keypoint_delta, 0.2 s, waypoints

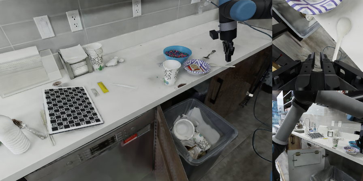R 480 438 772, 24 96 -17, 18 13 97, 13. Camera 524, -3 64 77, 100 5 0

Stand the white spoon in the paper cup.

R598512514446516546444508531
